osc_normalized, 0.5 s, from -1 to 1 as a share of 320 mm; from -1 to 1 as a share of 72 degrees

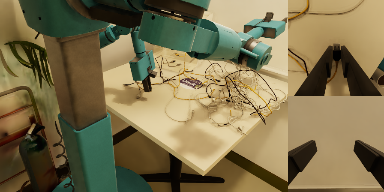R 897 -254 318, 99 -4 15, -6 -99 11, 71. L 339 20 65, 8 -19 -98, -94 -34 -1, 15. Camera -332 -653 616, 59 61 -53, 72 -69 0

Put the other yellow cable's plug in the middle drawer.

[0.000, 0.000, 0.000, 0.000, 0.000, 0.000, -1.00, 0.166, 0.075, 0.033, 0.024, -0.024, 0.110, 1.00]
